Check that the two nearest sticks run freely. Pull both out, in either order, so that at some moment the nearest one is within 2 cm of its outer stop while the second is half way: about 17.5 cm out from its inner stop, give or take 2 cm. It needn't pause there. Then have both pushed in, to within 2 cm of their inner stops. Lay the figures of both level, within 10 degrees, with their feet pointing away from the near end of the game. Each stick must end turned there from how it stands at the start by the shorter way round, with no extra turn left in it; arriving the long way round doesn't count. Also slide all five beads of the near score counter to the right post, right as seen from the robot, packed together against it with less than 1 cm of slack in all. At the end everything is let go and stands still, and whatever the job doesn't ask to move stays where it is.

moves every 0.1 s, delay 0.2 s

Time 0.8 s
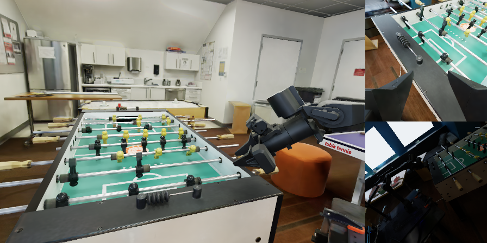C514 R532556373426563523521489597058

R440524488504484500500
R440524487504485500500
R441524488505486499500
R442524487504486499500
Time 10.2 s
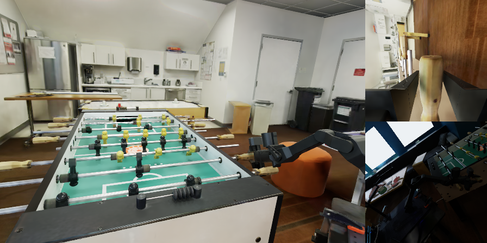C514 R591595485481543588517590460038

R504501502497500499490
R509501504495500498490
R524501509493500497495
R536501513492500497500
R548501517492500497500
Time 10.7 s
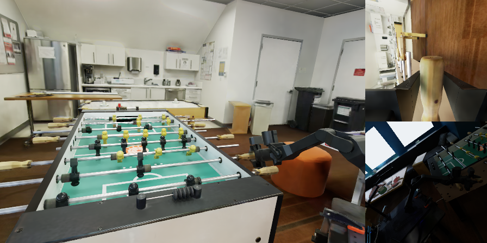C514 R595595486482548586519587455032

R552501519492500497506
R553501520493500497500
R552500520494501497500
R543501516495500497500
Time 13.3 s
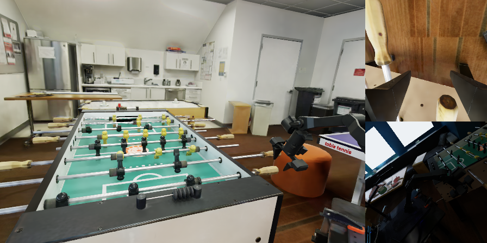C514 R617595457488595530536532413066

R479504484488501498500
R484502491492501498500
R487500494495501499500
R493500498
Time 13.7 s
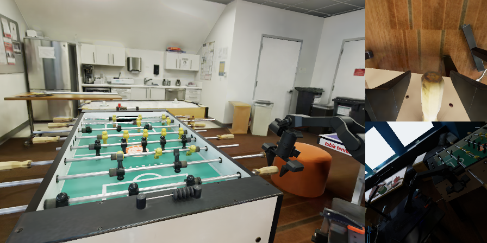C514 R609598449492599512538515409066

R498499500
hold
hold
hold
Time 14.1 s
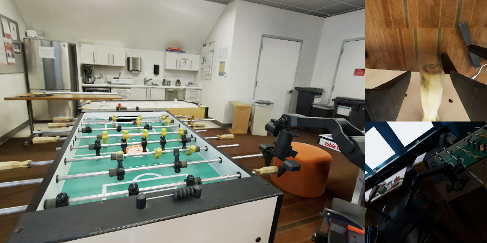C514 R607598449492599511537513408066

hold
R500500500500500500472
R499500500500500500472
R500499501500500500485
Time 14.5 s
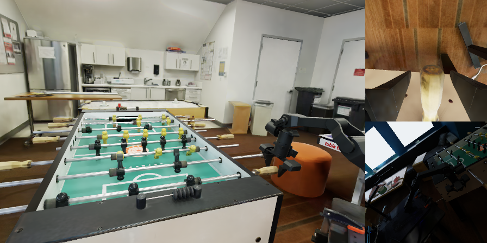C514 R607598449492599511537513408054

hold
hold
hold
hold
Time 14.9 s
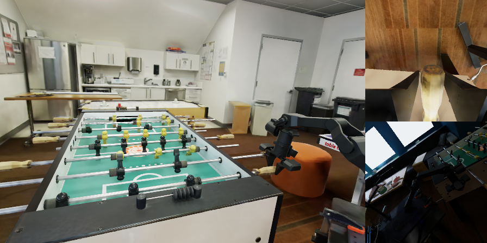C514 R607597449492599511537513408038

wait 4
R505500502501500500490
R510500504501500500490
R524500509504500501494
R535500514506500502495
R545501518507500503495
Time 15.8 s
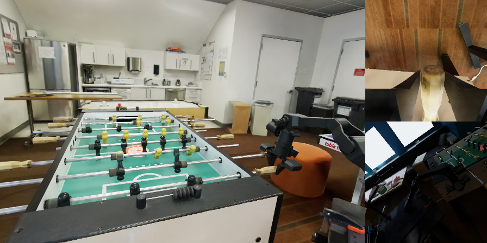C514 R611598451491599513537515408033

R549499519508500503495
R550499520510500503505
R550500520511500503500
R545499518513500504500
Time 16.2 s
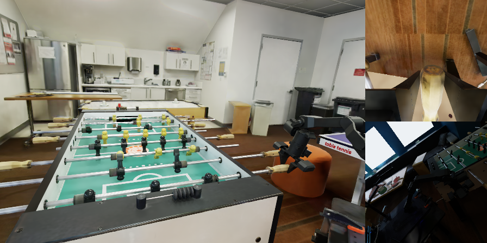C514 R632597459486596526536529411033

R540499517514500505500
R526499511514500505500
R515499507513500505500
R501500502513500505500
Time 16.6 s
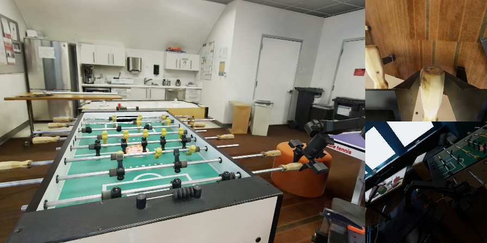C514 R645597465481589542534546418033

R494500498514500506500
R486500495514500506500
R480500493513500506500
R478500492513500506500
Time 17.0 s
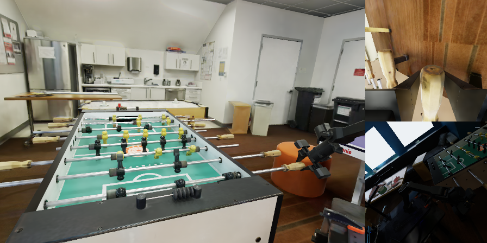C514 R644596465475577558530564429033

R477499492513500506500
R477500492513500505500
R476499492513500505500
R476499491513500506500
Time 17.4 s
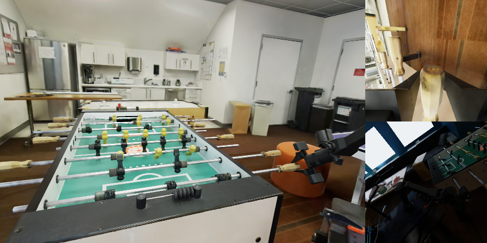C514 R635596462470563571525577442033

R476500491513500505500
R477499491513500505500
R477498492513500506500
R477498491513499506500
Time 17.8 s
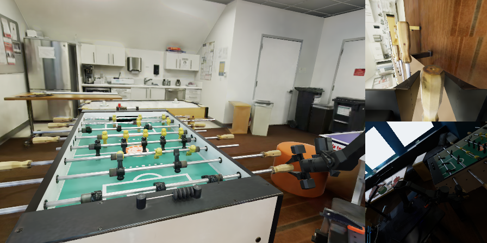C514 R626595459467547582519588457033

R477498491513499505500
R477498492513500505500
R477499491513500505500
R477498492513500505500
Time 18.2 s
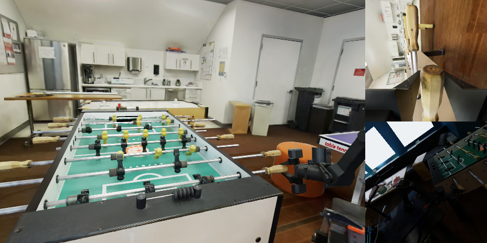C514 R617594455463529588512596474033

R478497492512500505500
R483497494510500504500
R488498496507500503500
R494499498504500502500
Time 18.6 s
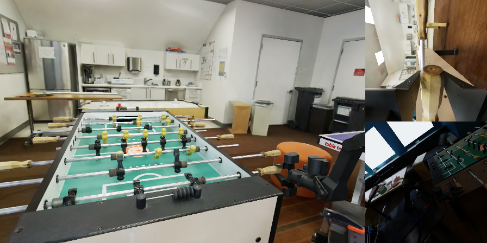C514 R608594452462511592506599491033

R497499499
hold
hold
hold
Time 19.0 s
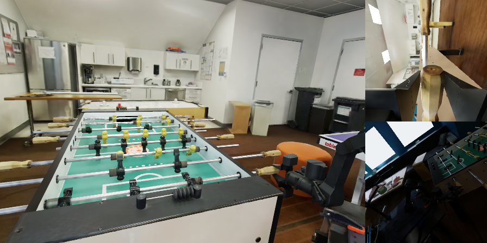C514 R608594452462508592505600493033

R504499504500500500534
R509499508499501500534
R519497518499502501524
R527497526498502501500
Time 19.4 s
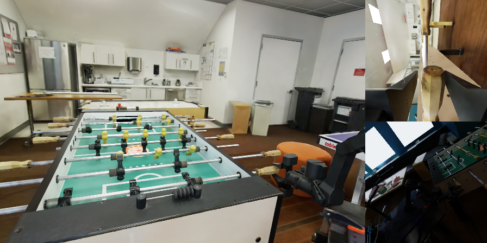C514 R610593454463508592504600493066

R532495542499502502500
R533497554499503503500
R528500561505502505500
R525503563511502506500
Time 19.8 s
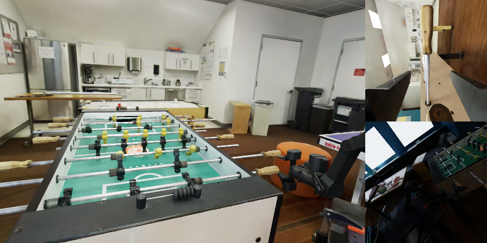C514 R621592469465508593501600491066

R519503555521501506500
R516500547528501507500
R511497534525500506500
R506494525520499505500
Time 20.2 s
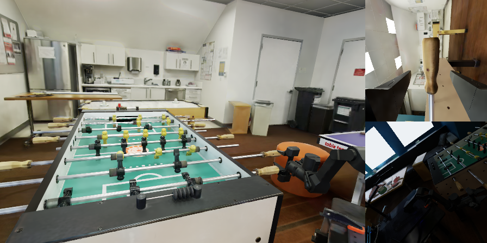C514 R630594493468477592492597521066

R503493517514499503500
R503495512510499502500
R501498506504500501500
R501500502
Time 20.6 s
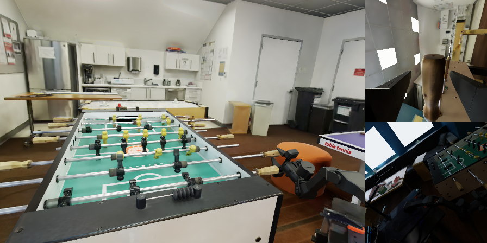C514 R631592499468460586488592538066

hold
hold
hold
R500500501500500500473
